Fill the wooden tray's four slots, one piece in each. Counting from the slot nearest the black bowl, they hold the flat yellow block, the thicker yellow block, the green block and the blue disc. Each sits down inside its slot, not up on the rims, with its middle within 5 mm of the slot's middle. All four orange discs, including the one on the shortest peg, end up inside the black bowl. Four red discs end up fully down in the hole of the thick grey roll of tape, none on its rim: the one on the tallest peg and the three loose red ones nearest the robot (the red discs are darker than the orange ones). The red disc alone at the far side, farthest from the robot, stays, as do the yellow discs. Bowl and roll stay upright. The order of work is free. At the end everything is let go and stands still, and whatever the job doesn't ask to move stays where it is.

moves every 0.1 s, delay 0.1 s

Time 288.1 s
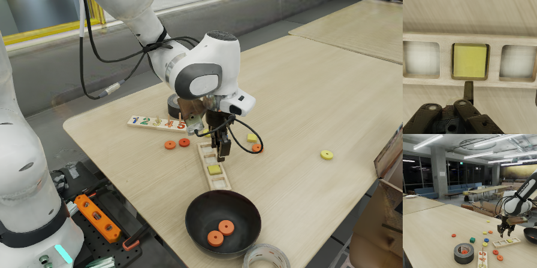C536 R517631417501600502474498597056e440495364

R514491579498497501500
R516509569497498501500
R516521559497499501500
R513527539497501502500
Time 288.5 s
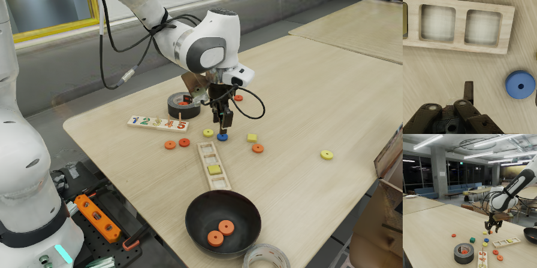C536 R520630437501600502470498595056e444498371

R510527524497502502500
R508517511498502501500
R506507504
R503499502
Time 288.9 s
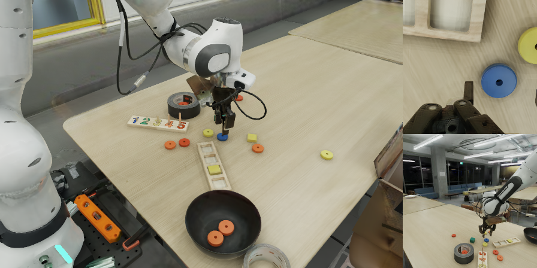C536 R522637443500600500469500595056e449503378

R502496500
R501496500
R500497499
R499497498
